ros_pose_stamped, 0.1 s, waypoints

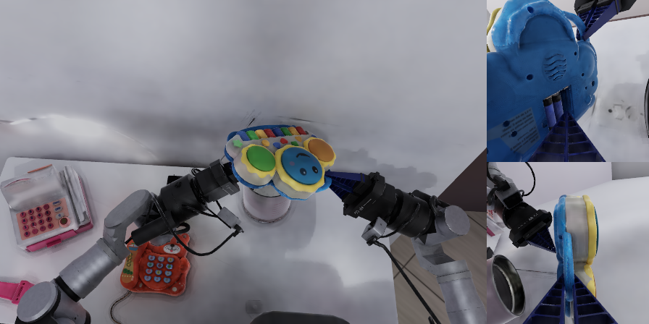R 464 -101 265, 15 93 34, 22 -37 90, 11. L 497 31 272, 38 -88 28, 22 -21 -95, 0. Camera 48 50 1053, 49 3 -87, 6 -100 1
right_pose: {position: {x: 0.4635, y: -0.1011, z: 0.2649}, orientation: {x: -0.123, y: -0.561, z: -0.817, w: 0.049}}
right_gripper: {position: 0.0105}
left_pose: {position: {x: 0.4973, y: 0.0309, z: 0.2721}, orientation: {x: -0.086, y: 0.592, z: -0.774, w: 0.208}}
left_gripper: {position: 0.0000}

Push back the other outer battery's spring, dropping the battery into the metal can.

right_pose: {position: {x: 0.4640, y: -0.1013, z: 0.2672}, orientation: {x: -0.124, y: -0.561, z: -0.817, w: 0.052}}
right_gripper: {position: 0.0000}
left_pose: {position: {x: 0.4952, y: 0.0215, z: 0.2798}, orientation: {x: -0.085, y: 0.595, z: -0.772, w: 0.207}}
